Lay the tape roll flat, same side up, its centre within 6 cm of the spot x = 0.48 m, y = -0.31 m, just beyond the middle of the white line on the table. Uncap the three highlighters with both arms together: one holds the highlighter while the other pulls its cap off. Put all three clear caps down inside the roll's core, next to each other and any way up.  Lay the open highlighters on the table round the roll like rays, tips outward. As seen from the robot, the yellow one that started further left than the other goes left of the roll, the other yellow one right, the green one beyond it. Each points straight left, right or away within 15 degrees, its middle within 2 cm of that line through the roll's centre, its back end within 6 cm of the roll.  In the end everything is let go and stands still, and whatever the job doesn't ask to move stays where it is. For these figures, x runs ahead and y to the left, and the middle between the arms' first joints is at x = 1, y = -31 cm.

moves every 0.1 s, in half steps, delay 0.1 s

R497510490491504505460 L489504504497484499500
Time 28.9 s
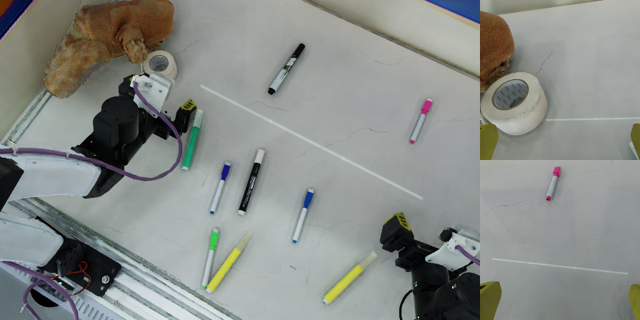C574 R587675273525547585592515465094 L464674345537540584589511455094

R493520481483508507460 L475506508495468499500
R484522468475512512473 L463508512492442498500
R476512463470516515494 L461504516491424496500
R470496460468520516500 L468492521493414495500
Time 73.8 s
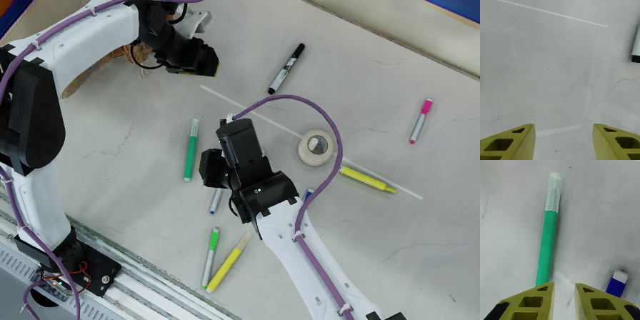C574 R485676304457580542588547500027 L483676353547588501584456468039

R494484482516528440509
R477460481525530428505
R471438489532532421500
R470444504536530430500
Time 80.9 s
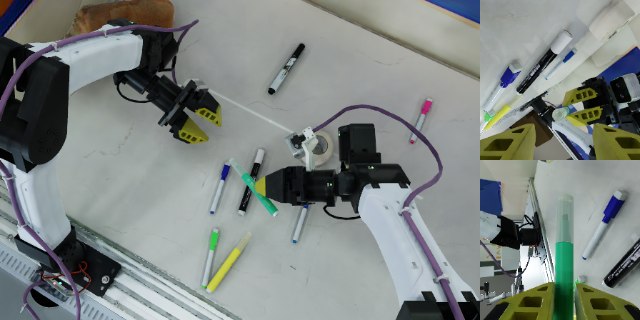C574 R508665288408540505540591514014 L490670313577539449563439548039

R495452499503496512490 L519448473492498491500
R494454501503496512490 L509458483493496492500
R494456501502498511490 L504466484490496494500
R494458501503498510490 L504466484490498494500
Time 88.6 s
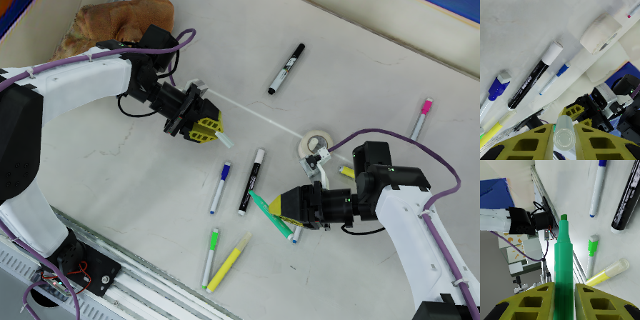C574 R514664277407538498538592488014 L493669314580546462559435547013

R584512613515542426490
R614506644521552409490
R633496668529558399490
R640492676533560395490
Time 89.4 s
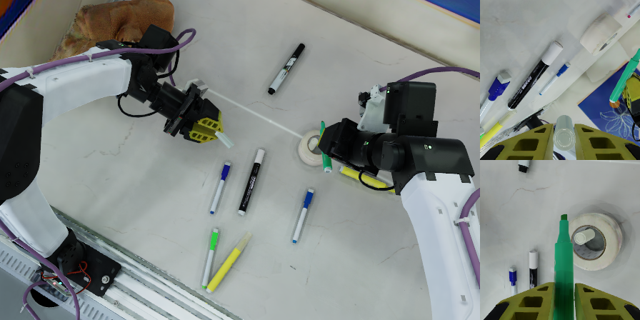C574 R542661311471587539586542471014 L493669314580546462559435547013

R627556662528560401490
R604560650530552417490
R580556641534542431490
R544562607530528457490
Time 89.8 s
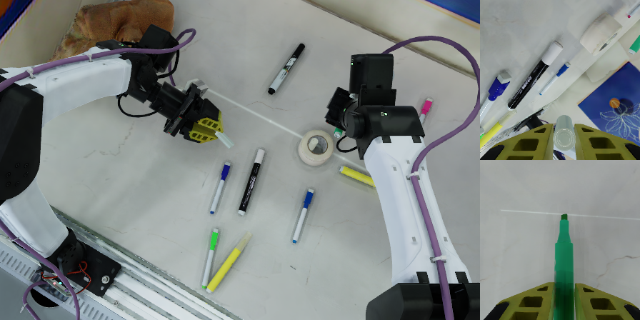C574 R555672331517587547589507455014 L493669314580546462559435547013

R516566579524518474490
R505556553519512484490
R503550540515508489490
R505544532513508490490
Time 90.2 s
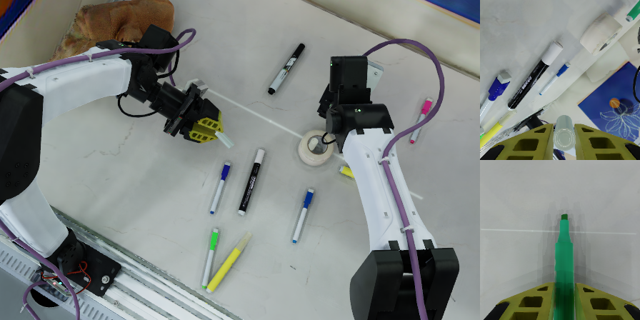C574 R557681338528582550587500451014 L493669314580546462559435547013

R507546524508508490490
R508546521507508492490
R507542519506506490490
R507538519507506492490
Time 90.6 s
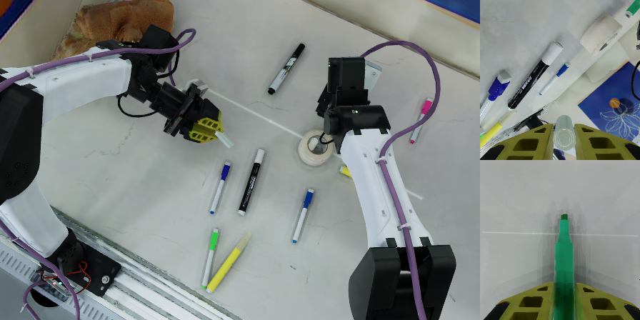C574 R556682339528582551587501451014 L493669314580546462559435547013

R508536521507506492490
R508536521507506492490
R508534521508506490490
R506528518507506492521
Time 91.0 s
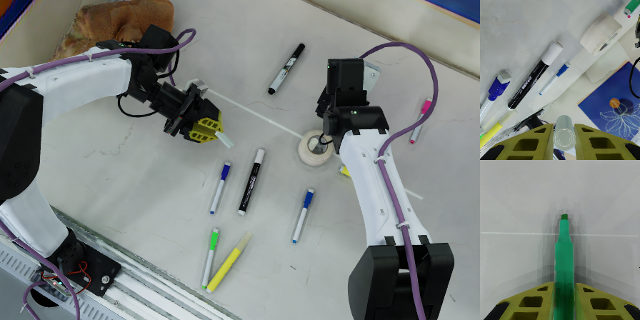C574 R557684340529581551587500450014 L493669314580546462559435547013

R504514514506504494521
R503512505502504496517
R503502505
hold
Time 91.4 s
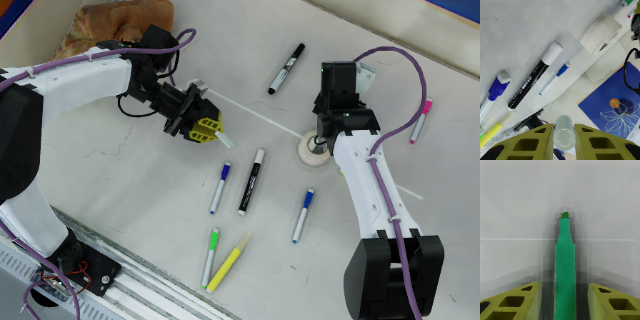C574 R557687341533579552586498448033 L493669314580546462559435547013

hold
R499478503504500500500
R498454508510500501500
R493422504513500502500
R486392499518500503500
R464378463519504505500
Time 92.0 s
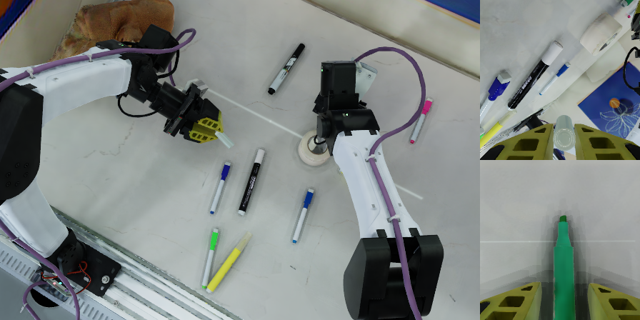C574 R557687342534578552585499447033 L493669314580546462559435547013

R447364429519508505500
R424368401517510506500
R412380394517510506500
R412410380510510506500
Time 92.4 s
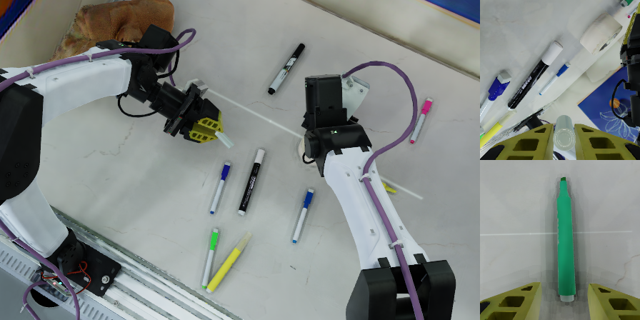C574 R548679328534579551584499446033 L493669314580546462559435547013

R415434371504512507500
R421444365500514507500 L505496497511506503490
R426448358497514506500 L510492494523512507490
R428450352493514504493 L527484491548528514490
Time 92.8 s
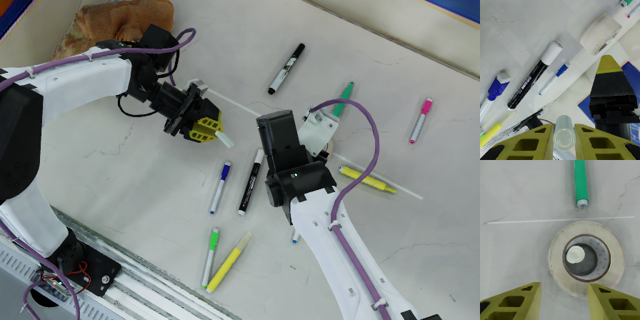C574 R531674309533580550583501445033 L493669315580546462559434547013

R431452346491516505493 L541480487569540522490
R433456345490516503495 L563476484591552525490
R438462339488516503500 L570476489601556527490
R443462339487518501500 L572482497607558525490
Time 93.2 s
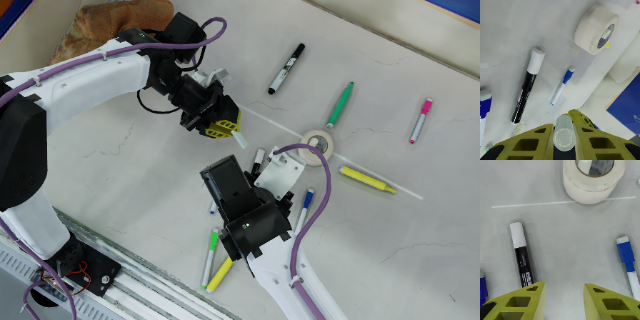C574 R513671288531583547582502443027 L502666314570561463569429515013

R447464339487518501500 L576484507612558525490
R448464340487518501500 L578494515612558525490
R450462344488516500500 L580506518611558528490
R455470367491514501500 L586522524609556529490
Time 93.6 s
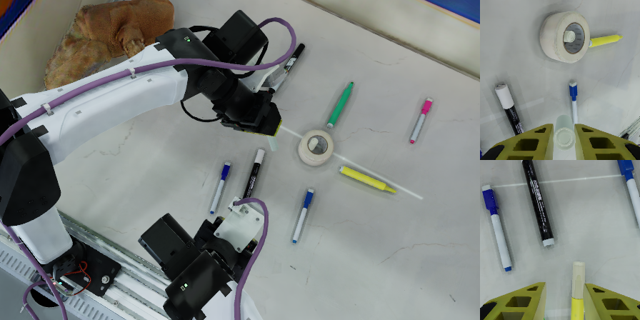C574 R497671266530586542581500441026 L518660312557579480569440459013

R455474387493512504500 L588528527611554528490
R481488432494510501500 L591528528604550523490
R506506462492508498500 L594524531598546517490
R523508480490506494500 L581520527577534508490
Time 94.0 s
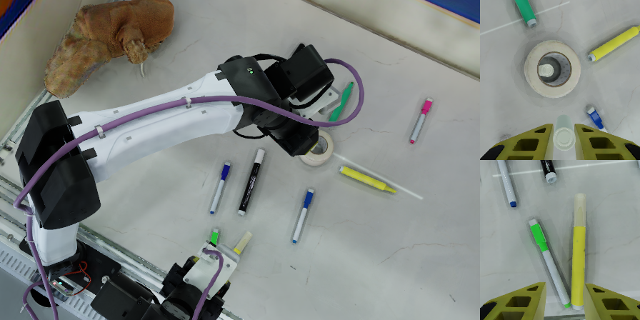C574 R486670252528586542580503441026 L533665310545589501554473421013

R527506482489504493500 L567516519557524502490
R525502483490502494500 L543504521539512500490
R525500483490502494500 L531490526530506496490
R525500483490502494500 L525480527526502494490
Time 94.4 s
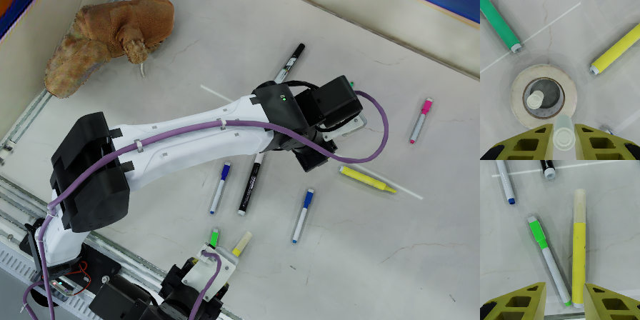C574 R486671251528586542580503440026 L540670309542590511544491410013

R525500483490502494500 L520480523524500493490
R523500484490502494500 L520482523522500494490
R521496485493502495500 L521482520521500492490
R516494488494500497500 L519482517519500493490
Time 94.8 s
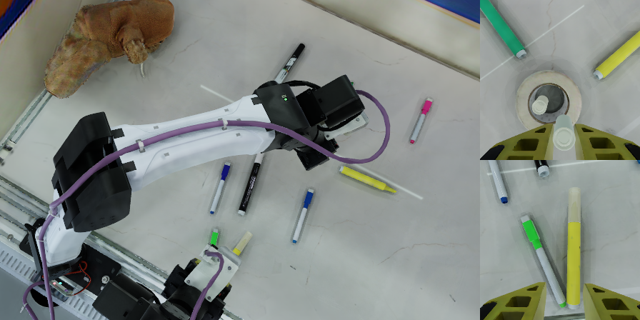C574 R488672251530587540579501439026 L541670311542590514543494410013

R509492492 L514486513514500496490
R505490497 L507490508508500498490
R500488500 L501494506
R498488501 L500496504
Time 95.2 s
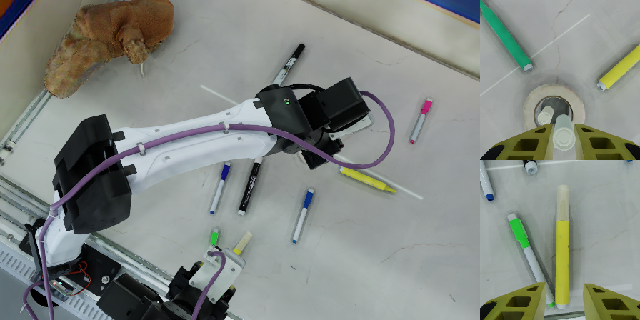C574 R490673249532587537579497439026 L543668312544588520542499409013

R497490502
R497494502
R497498502
R498500501
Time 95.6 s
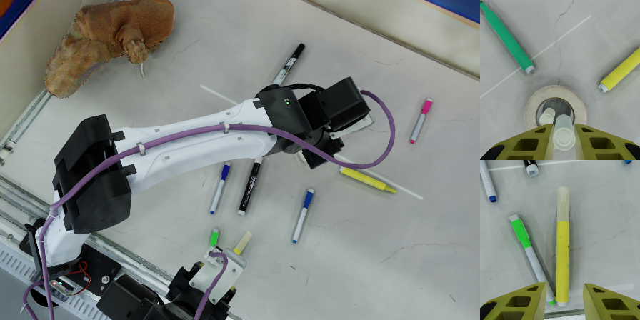C574 R490671249531588537579498439026 L543668313544587520542499409013

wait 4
R494512517505498504500 L496518498498500504490
R489524532508496509500 L495534496497500506490
R496546549510496513500 L494548497496500509490
R501562562513496514500 L494560497495500512490
R511562551510498508500 L489566502494498513490
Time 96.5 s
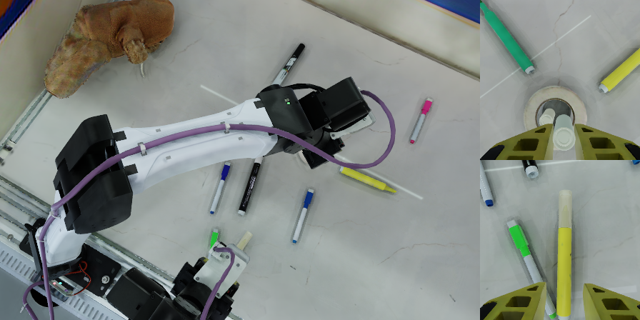C574 R492676252530588538579500439026 L543669313544588520542500409013

R513552539505498504500 L488564507494496513490
R501534525 L490546506496498509490
R494524517 L492532502497498506490
R489520513 L492520502
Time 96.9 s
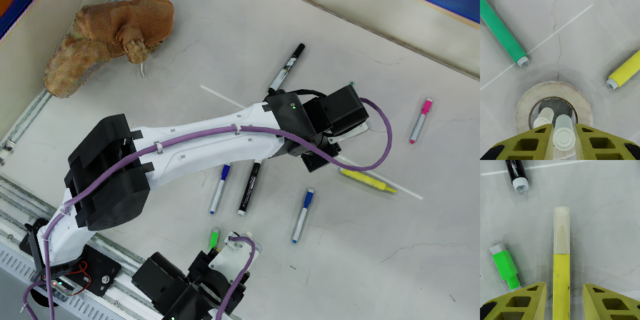C574 R495681256528588539579502439026 L543675313540590518542500409013

R492520510 L492518502
R493520508 L493518504
R494520506 L492518502
R496518505 L493518504
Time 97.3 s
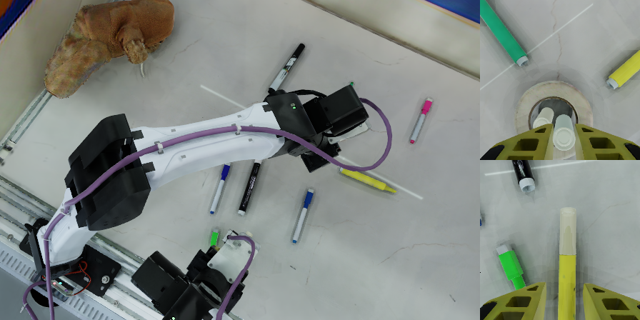C574 R494681257527588540579503439026 L543676313540590518542500409013

R499516503 L493516504
R503522501497500495500 L494514501
R505526497496500493500 L494510501
R507526496496500493500 L497504499
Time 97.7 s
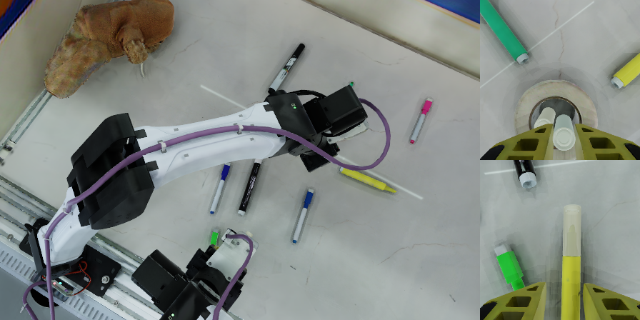C574 R494684257528588540580502440026 L542677313539590518543500410013

R507520496496500493500 L497504499
R505510497 L497504499
R502504499 L497504499
L497504499
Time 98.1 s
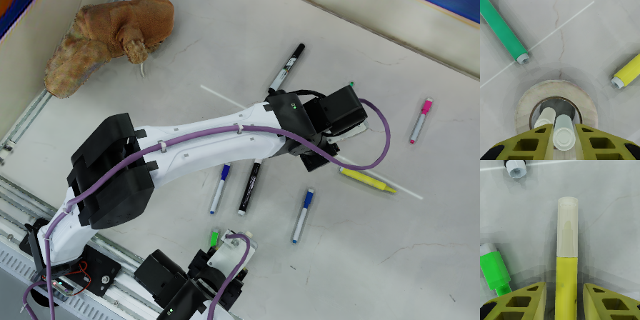C574 R495687257530588538580499440026 L542677313539590518543500410013

L497504499
L497504499
hold
R502500499499502498474
R502500499499502498474
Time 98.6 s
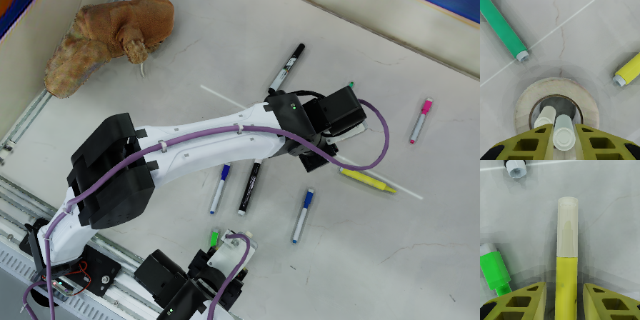C574 R495687257530588538580499440020 L542678313538591518543500410013

R503500498499502498487
R503500498499500498487
R503500498499500498487
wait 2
R501482502504500502490
R499464505507500505490
R499426510514492504490
R501388513520486502490
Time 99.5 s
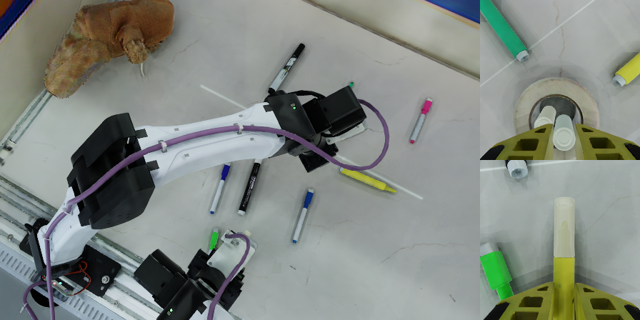C574 R495687257530588538580499440014 L542678313538591518543500410013

R500370523521464472490
R501370534520446442490
R493396536515436419490
R492422530511432408490
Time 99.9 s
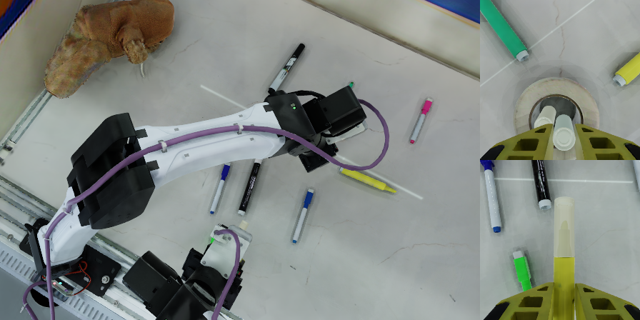C574 R494674260533581548588493453014 L542678313538591518543500410013

R495446526506434399490
R494446529506434399490
R485438534510434402490
R477434536511434403490
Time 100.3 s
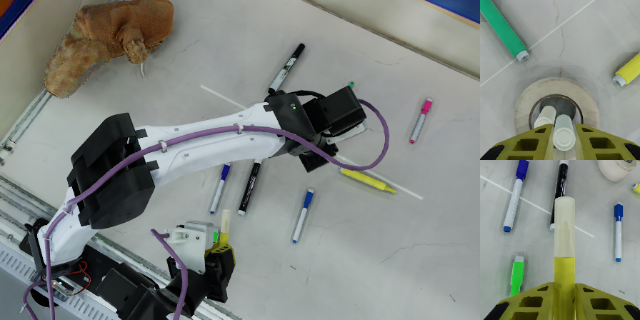C574 R492671263547563561586452483014 L542678313538591518543500410013

R472434535512436405490
R466440534512438410490
R473452525513450427490
R480462517512460442490
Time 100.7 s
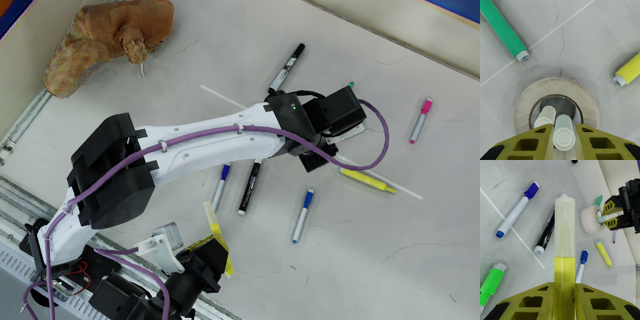C574 R491667266549542576557418508014 L542678313538591518543500410013

R485460511515474466490
R487456505516482484490
R487446505517490497490
R486442504517494506490
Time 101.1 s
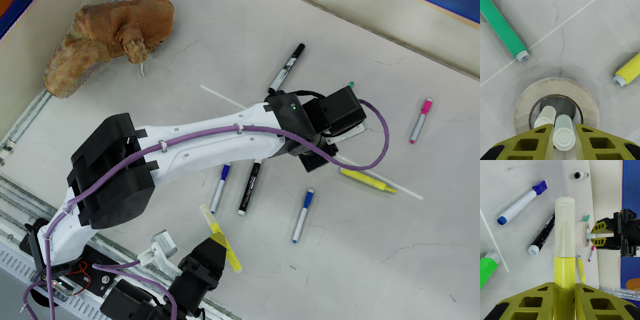C574 R491670266547533582533407519014 L542678313538591518543500410013

R486440504519496509490
R488444503519498512490
R489446502519498512490
R489448502519498512490
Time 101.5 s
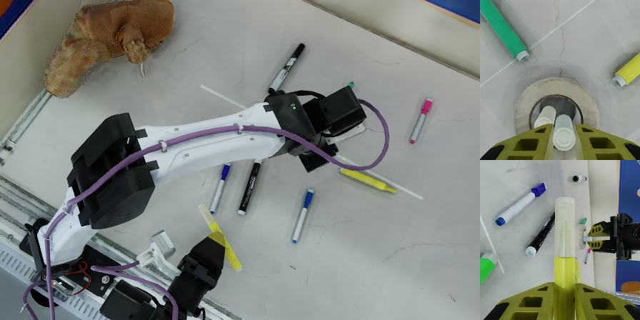C574 R491669267546532583531407519014 L542678313538591518543500410013

R491454501516500512490
R494468501511500507490
R498488501505500504490
hold
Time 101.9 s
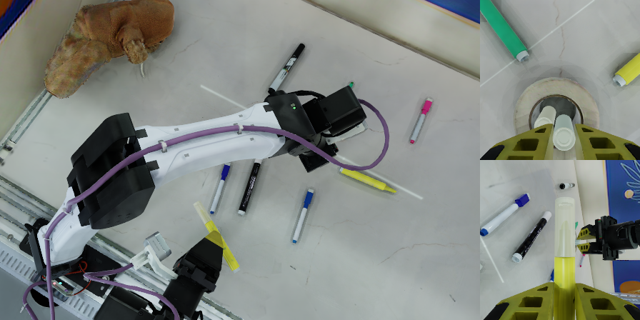C574 R490663267544528585535407512014 L542678313538591518543500410013

hold
hold
hold
hold
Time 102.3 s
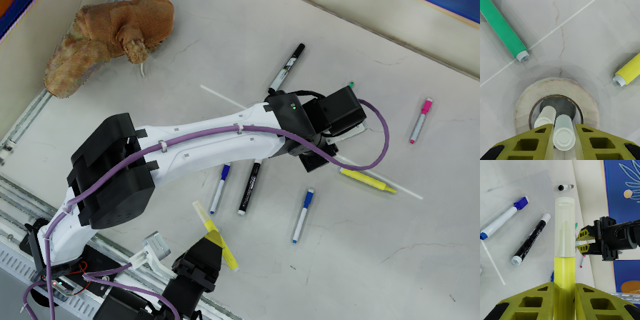C574 R489663267544527586536407511014 L542678313538591518543500410013

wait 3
R498502501 L500498500500500500514
R499502503501502502490 L500498500500500500514
L500498500500500500511
hold
L502478499500500496500
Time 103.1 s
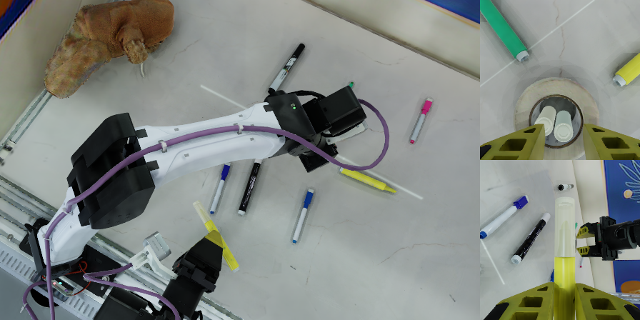C574 R490663267544527586536407512014 L542678313538591518543500410026

L503458498501500490500
L489428485487496482500
L476400475475492473500
L436384454441486463500
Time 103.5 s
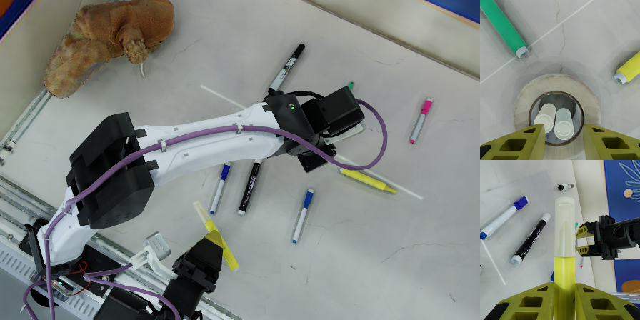C574 R490663267544527586537408511014 L540678312538591516544497410026

L408378438415480454500
L379400432400478456500
L371420430393478460500
R500504500 L367438423391482464514
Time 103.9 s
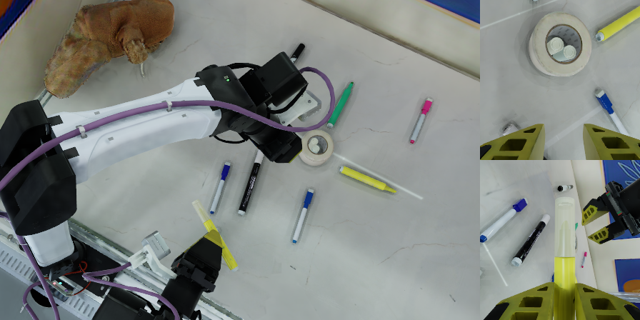C574 R489662267543527586538408510014 L521668308550586490555460427026

R502506499 L365440419391484464514
R502506499 L362436418393484463508
R502506499 L359432418393482463500
R502506499 L375434425404482463500
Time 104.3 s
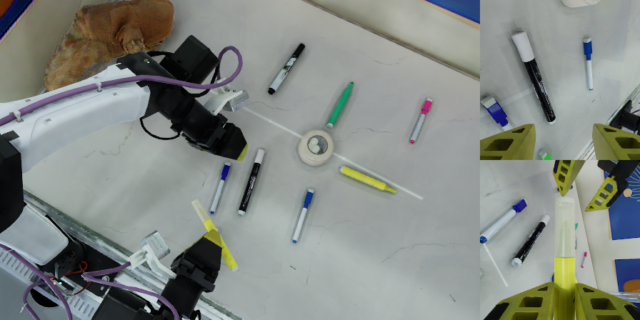C574 R489662267543527586538408510014 L497667302565566462558425468039

L392440431415482466500
L433450425433484469500
L464464422445486477500
L489472425460492484500
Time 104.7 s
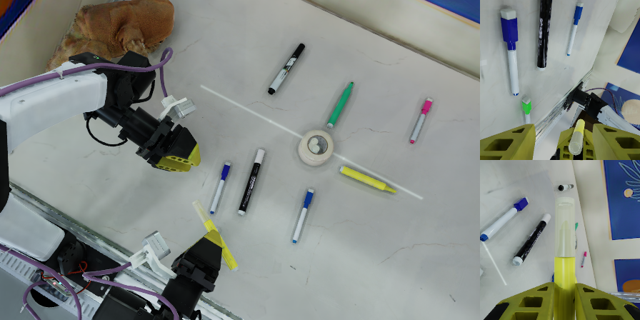C574 R489663267544527586537408511014 L480665295576543451551414505039

L502468441475498489500
L509460464488498488500
L512458477493500488500
L509462483493500488500
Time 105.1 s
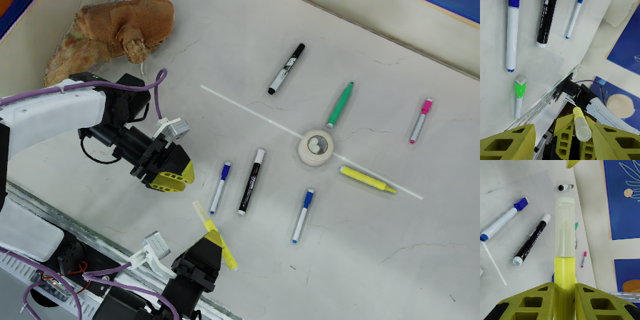C574 R489663267544527586537408511014 L478666288578537449550415515039

L509466483491500489500
L509466483492500491500
L509466483492500491500
L505470485493500492500
